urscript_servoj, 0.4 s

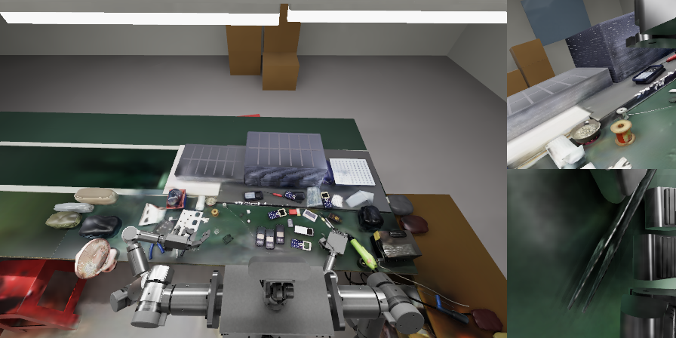R joints -130 97 -132 119 62 60 74, 349 -400 -24, 16 -10 -98, -52 84 -17, 5, tips -60 -80 123, -61 -96 120, -32 -98 102, -6 -90 64. L joints -81 -47 -129 91 -113 -125 -10, 362 426 119, 94 0 -35, 0 -100 1, 129, tips -62 47 147, -95 192 126, -74 219 119, -11 105 32. Camera -84 59 1220, 62 1 -78, 1 -100 -1
servoj([-2.2633, 1.6929, -2.3030, 2.0847, 1.0842, 1.0490, 1.2932]) # right
rq_move(245) # right
set_thumb([-0.060, -0.080, 0.123]) # right
set_index([-0.061, -0.096, 0.120]) # right
set_middle([-0.032, -0.098, 0.102]) # right
set_ring([-0.006, -0.090, 0.064]) # right
servoj([-1.4111, -0.8228, -2.2548, 1.5816, -1.9734, -2.1800, -0.1774]) # left
rq_move(0) # left
set_thumb([-0.062, 0.047, 0.147]) # left
set_index([-0.095, 0.192, 0.126]) # left
set_middle([-0.074, 0.219, 0.119]) # left
set_ring([-0.011, 0.105, 0.032]) # left

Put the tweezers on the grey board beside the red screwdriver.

servoj([-2.2725, 1.6796, -2.3337, 2.1477, 1.1049, 1.0530, 1.2259]) # right
rq_move(247) # right
set_thumb([-0.060, -0.080, 0.124]) # right
set_index([-0.061, -0.096, 0.121]) # right
set_middle([-0.032, -0.099, 0.104]) # right
